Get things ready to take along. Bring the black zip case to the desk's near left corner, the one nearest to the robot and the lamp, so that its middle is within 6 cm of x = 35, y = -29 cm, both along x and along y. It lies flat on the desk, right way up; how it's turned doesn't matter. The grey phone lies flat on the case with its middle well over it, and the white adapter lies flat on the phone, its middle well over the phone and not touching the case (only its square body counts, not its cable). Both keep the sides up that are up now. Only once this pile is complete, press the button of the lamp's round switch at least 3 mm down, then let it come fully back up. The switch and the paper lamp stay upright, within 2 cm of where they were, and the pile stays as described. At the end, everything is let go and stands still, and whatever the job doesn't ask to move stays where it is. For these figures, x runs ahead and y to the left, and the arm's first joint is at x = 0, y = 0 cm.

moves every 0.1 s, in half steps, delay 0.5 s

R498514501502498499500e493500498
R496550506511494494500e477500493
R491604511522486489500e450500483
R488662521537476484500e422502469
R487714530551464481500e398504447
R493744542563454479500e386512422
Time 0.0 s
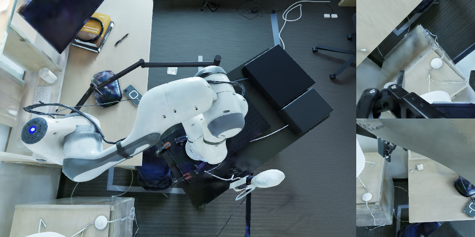C574 R411709269498599485571491431087e528642309

R502750558573444478500e387520394
R509734577580434480500e398528371
R510702594584426481500e416538355
R506660606585420482500e443546342
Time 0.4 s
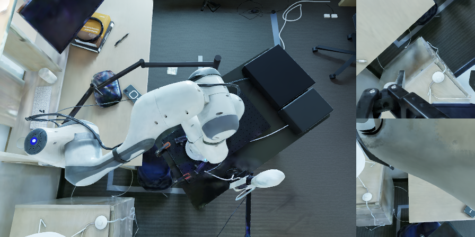C574 R412723271505600495575493434087e523642307

R495614613589414483500e474552327
R484570611588412486500e503556324
R469526592581420490500e523558334
R461492572567434493500e536554360
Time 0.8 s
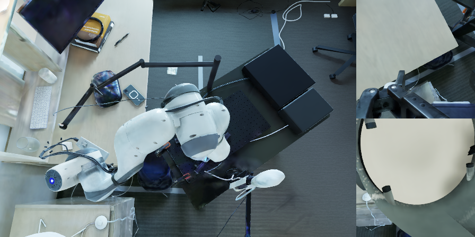C574 R414759279514594532589503454087e508645293

R460474551551448496500e540544392
R465470533535464497500e533532428
R475478519520478498500e522518459
R482486510510486499500
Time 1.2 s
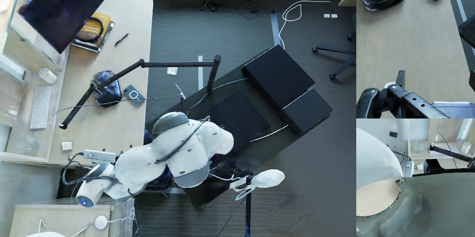C574 R416777295501571570600505494087e503651273

R487492506504492499500
R491494505500494500500
R492496503
R492496503
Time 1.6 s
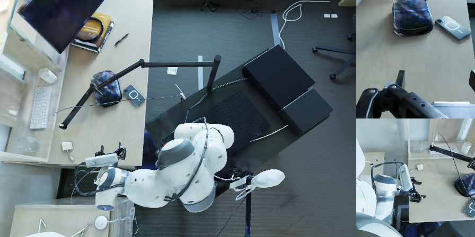C574 R412775302484551584598501519087e507657258

R496498501
hold
hold
hold
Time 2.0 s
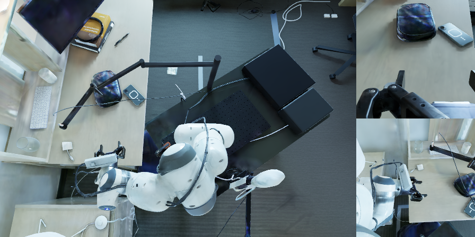C574 R411774303481548586598500521087e508658255

hold
hold
hold
Re513510481
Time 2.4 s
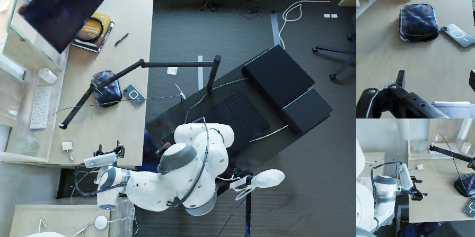C574 R410774303480548585597500523087e508658255

Re526524458
Re537540435
Re546556415
Re549570406
R494496502507500502500e550578403
R493494504507498502500e550582410
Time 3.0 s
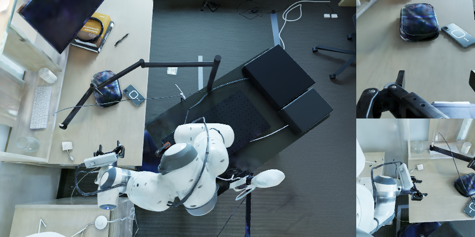C574 R410774303479549585597500524087e508658255

R494494506e548580421
R496496506e545578432
R501500504e540574443
Re538572449
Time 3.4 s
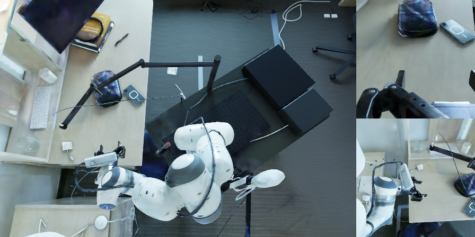C574 R411775303481551584597499523087e514663247

R504504501e538572456
R504504499e537576458
R504504499e535580461
Re536586463
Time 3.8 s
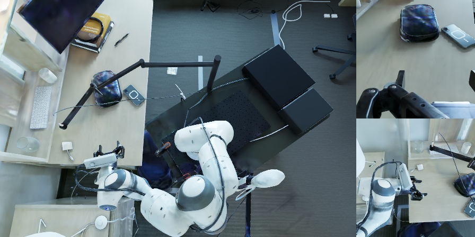C574 R410774303479548585597500524087e521676234

Re535590465
Re534596468
Re533598472
Re528594478
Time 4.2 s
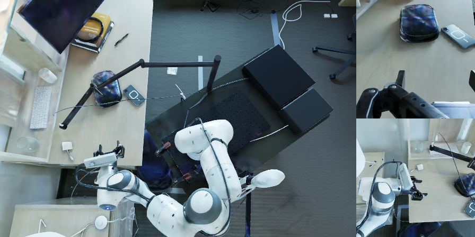C574 R410774303480548585597500523087e527687227

R506502500
R505502496
R502506493
R502510493495504497500
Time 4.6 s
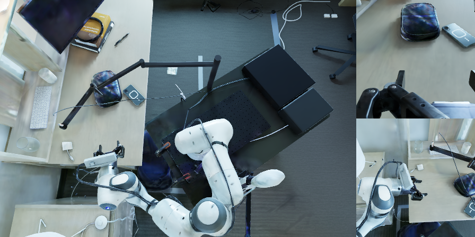C574 R410774303479549585597500525087e532699222

R503510495493502498500
R501508497493502498500
R500506500
R500506500
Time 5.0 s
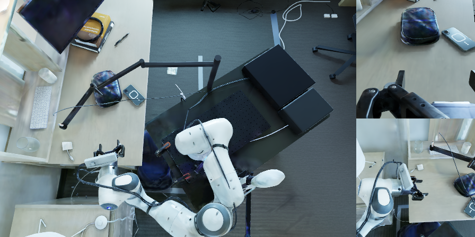C574 R410773304478546586597500525087e535709220

R500506500
R500506500
R500506500
R499506498
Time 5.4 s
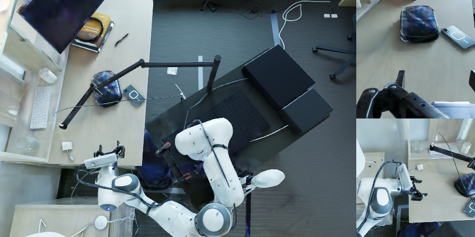C574 R411773303479547586597500524087e536710220

R499504498
hold
hold
hold
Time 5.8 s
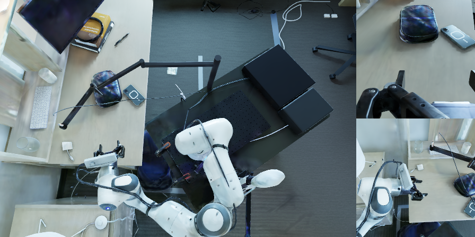C574 R411774304480548585597500523087e535710220

hold
R498496501
R498496501
hold
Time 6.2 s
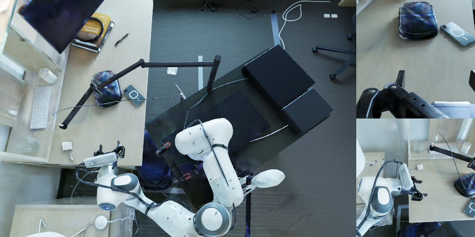C574 R411774303481550585597499523087e534708220

hold
R498496501
hold
R498496501
hold
R487504519503502501500
R478512537504506501500
R465522560504510501500
R454532578504512501500
R449536582504514501500
R446538585506514500500
R445540583506514500500
R445542583506512500500
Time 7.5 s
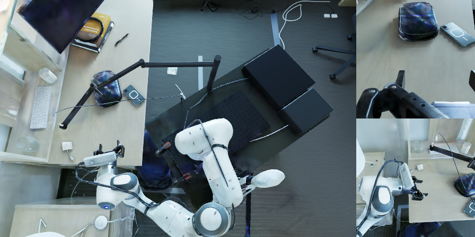C574 R410774305481550585598499522087e532708220

R459536562506510500500
R459538562506510500500
R458540564506510500500
R454546572506512500500e406536529
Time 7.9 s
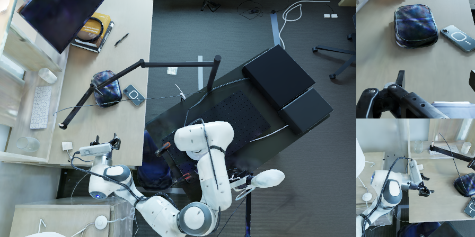C574 R404778317487549586599499515087e519710220

R463540561504510501500e422526526
R461544566505512503500
R459544568505514503500
R457548573505516503500
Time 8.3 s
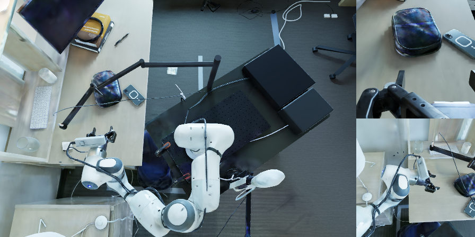C574 R398781327492548587600499509087e505714222

R467544559505512503500e427528539
R469548565507514502500e425528546
R470550569505514503500
R466552575504516501500
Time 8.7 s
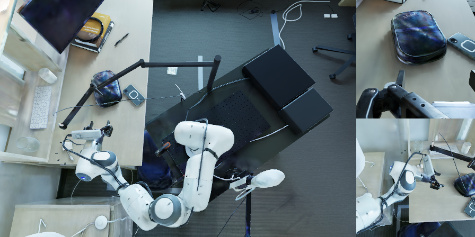C574 R392784337497548588600498504087e494716226

R474548561503514501500
R478548568504514501500
R486548572504514499500e439522556
R489550582504514499500e437520563
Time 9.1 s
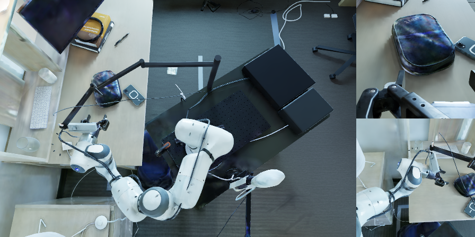C574 R386787347501546589600499499087e483719232

R496546565502512499500
R500546570500510500500
R503544573498508501500
R506544580e456508557
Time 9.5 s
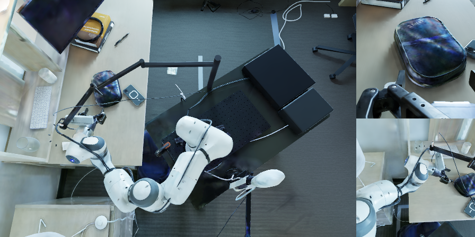C574 R381790357504546589600500495087e473721240

R505544566e463504548
R509544571
R513544571
R515544577494504502500
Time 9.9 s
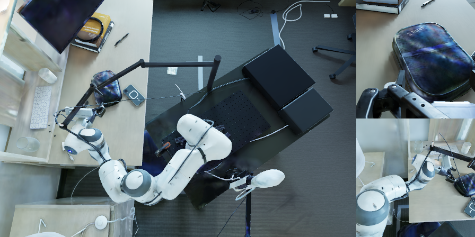C574 R379792369509545589600499491087e465722247

R514542561494502500500
R513542559494502500500
R513542551495500497500
R513542544494500496500e477492544
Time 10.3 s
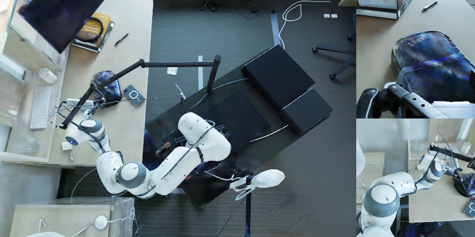C574 R379793381509544589599499490087e460722254

R513542538494500496500e480490542
R511542532493502498500
R510540518492502501500
R509538510492504501500
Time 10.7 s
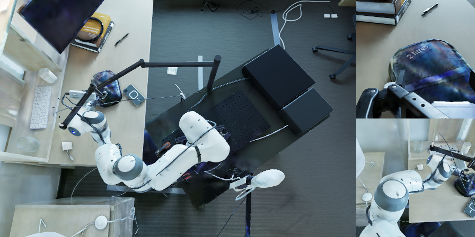C574 R380794392509545589599501489087e456722261

R510538505492504501500
R509540503492504501500
R511540507492502501500
R511540509492502501500
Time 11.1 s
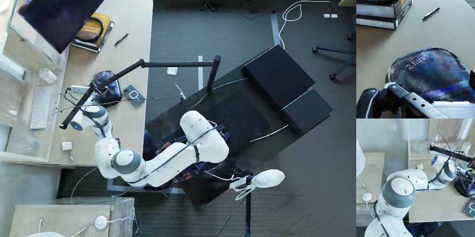C574 R381795399509544589599499490087e454722265

R511540509492502501500e490484527
R511540503492502501500e490484522
R509540497492504501500
R510540491490504501500
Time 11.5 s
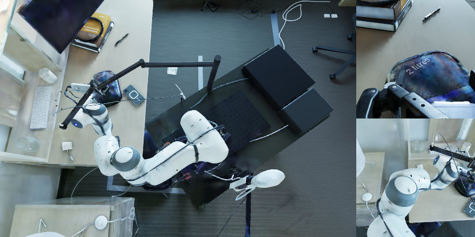C574 R381795402509544589599500490087e453722268

R508538487492504501500
R510540486492504501500
R511540488492504501500
R510534491494504500500
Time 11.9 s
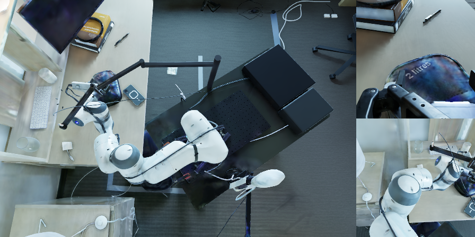C574 R382795404509544590600499490087e452722269

R507520496
R504508501
hold
hold
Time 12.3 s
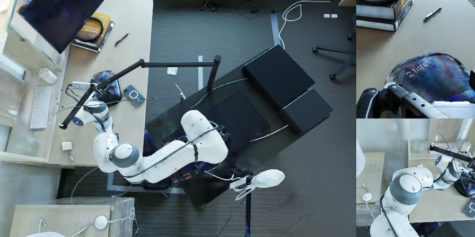C574 R382796404509545589600499490087e452721270

hold
hold
hold
hold
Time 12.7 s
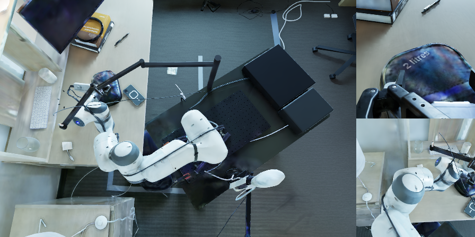C574 R382800403510547588599499489087e451720271

hold
hold
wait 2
R508500518498506501500
R514502537498512501500
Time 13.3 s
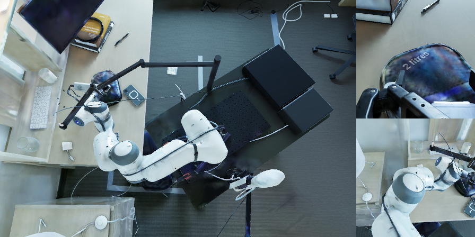C574 R383800403510547587599499489087e451720271

R523504564494518502500
R526508586493524504500
R523510583493522504500
R521514582491522505500
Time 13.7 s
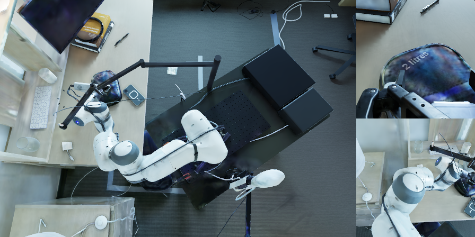C574 R383800403511547587599499488087e451720272

R517516570491522505500
R515518558491520505500
R507518540491516505500
R502528527491512505500
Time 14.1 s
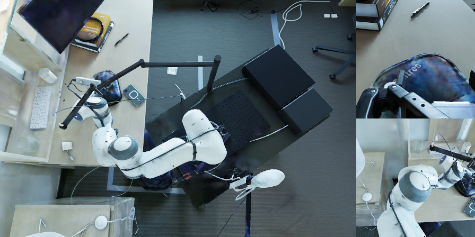C574 R387799411519548586598498479087e449720278

R501536516491510505500
R499542511491508505500e496506539
R499538509491506505500e498504532
R499536504493504504500
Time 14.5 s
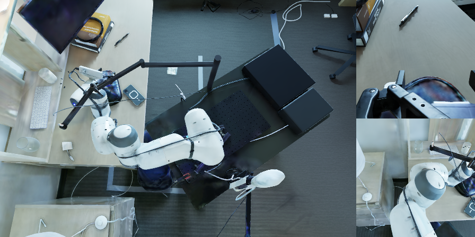C574 R392799423528550582595499469087e447720288

R498532501494502502500
R498532494494502502500
R497534492
R498534494
